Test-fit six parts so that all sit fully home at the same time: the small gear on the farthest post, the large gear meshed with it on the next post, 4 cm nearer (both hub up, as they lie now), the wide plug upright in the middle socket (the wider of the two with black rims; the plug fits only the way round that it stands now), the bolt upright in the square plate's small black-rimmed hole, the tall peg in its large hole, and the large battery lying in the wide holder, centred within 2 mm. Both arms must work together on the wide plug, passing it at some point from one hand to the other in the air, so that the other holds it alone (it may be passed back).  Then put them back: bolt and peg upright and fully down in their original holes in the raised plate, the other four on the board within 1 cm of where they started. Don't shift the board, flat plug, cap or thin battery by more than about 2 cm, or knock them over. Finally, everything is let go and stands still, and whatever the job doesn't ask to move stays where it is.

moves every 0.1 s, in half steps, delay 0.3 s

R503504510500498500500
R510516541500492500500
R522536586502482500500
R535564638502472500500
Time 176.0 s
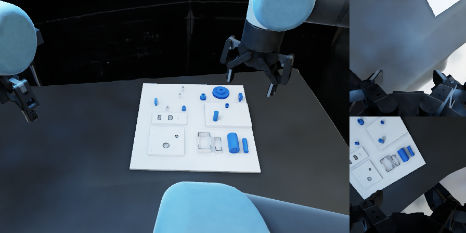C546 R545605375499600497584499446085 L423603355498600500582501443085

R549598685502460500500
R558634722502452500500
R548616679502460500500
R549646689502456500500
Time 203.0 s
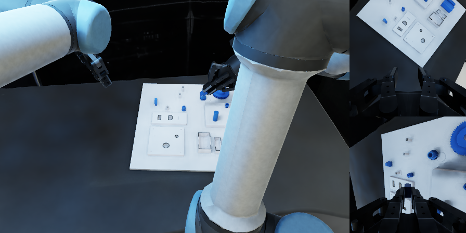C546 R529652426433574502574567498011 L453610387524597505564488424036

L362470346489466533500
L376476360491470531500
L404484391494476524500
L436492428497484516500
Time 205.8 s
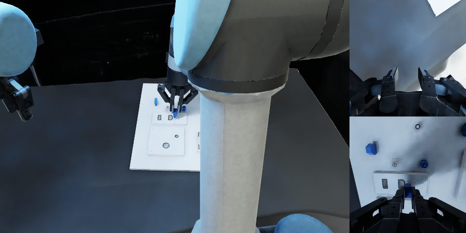C546 R502666417497599489600503497011 L423604355498600500583502444036

R496498504
R498498504
hold
hold
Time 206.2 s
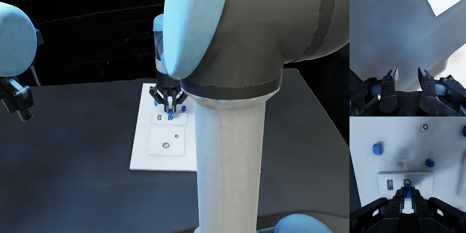C546 R500666417502600491600498497011 L423604355498600500583502444036

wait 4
R502504498
R502506496
R502508496
R503510494
R503510494
R503510492
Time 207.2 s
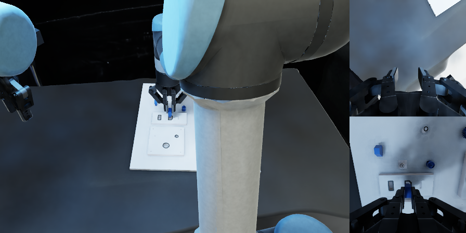C546 R500666417502600492600498497011 L423603355498600500583502444036

R503510492
R503510492
R503510494
R503510494
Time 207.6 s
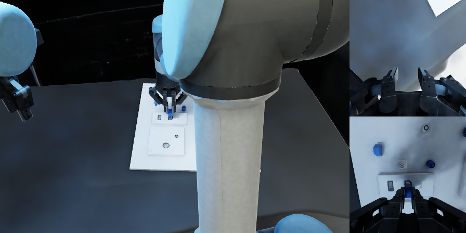C546 R500666417502600492600498497011 L423603355498600500583502444036

R502510496
R502510496
R502508496
R502508498
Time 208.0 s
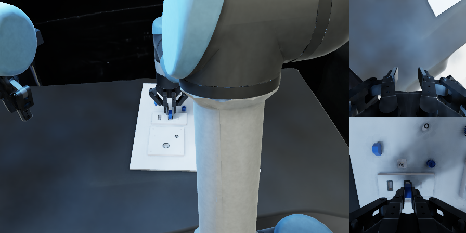C546 R500667416502600492600498497011 L423603355498600500583502444036

R502508498506500501490
R502508498510500503490
R502508496510500503490
R502508496506500503490
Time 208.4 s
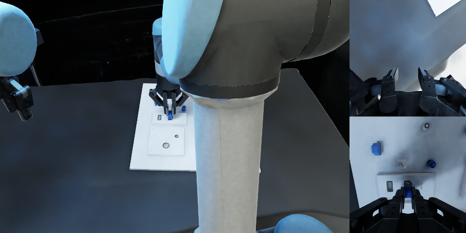C546 R500668416502600493600498497011 L423603355498600500583502444036

R503504494
R503502494
R503500494
R503500494
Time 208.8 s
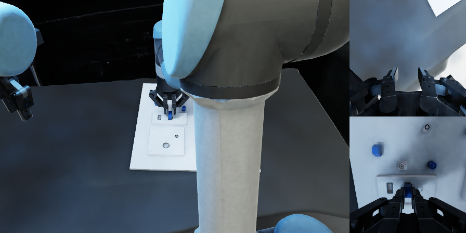C546 R500669417501600496600499497011 L423603355498600500583502444036

R502500496
R502500496
R502500496
R502500496
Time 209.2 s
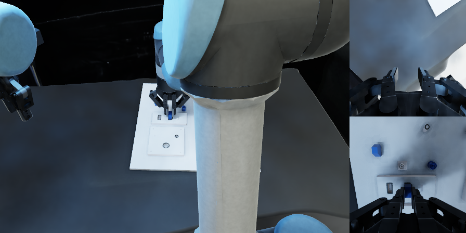C546 R500669416501600497600499497011 L423603355498600500583502444036

R502500496
R502500496
R502500496
R502500496
R502500496504500500490
R500502496510500501490
R500506496508500501490
R500508496506500501490
R500510498
R500510498
R500508498
R500508498
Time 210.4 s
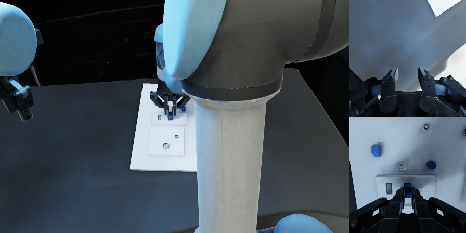C546 R500669416500600500600500497011 L423603355498600500583502444036

R500506500500500500516
R498504502500500500516
R498502502500500500516
R498502502500500500516
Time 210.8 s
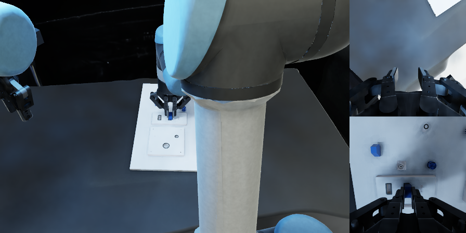C546 R500670416500600501600500497011 L423603355498600500583502444036

R498488502500500500515
R498476502
R498472502
R498472504
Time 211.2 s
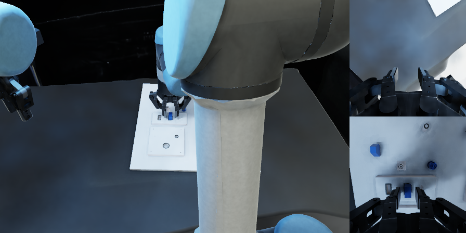C546 R500670416500600500600500497027 L423603355498600500583502444036

R497478506
R497482506
R497486506
R497488506
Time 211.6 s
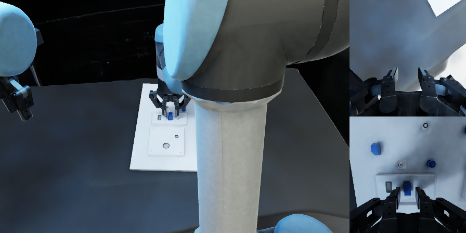C546 R500668416500600499600500497027 L423603355498600500583502444036

R497488506
R497490506
R497492506
R498496504
